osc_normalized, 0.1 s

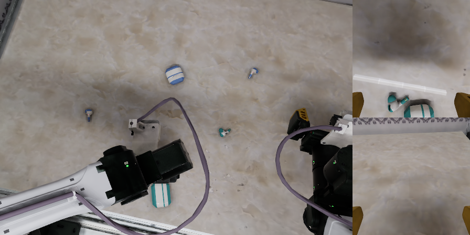R 385 -301 100, 93 -4 -37, -5 -100 0, 93. L 208 70 70, 27 -1 -96, 21 -97 7, 80. Camera 151 -7 779, 24 6 -97, 21 -98 -1

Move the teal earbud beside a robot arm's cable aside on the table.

[0.000, 0.000, 0.000, 0.000, 0.000, 0.000, -1.00, -0.033, -0.036, -0.002, -0.008, 0.039, 0.014, -0.70]
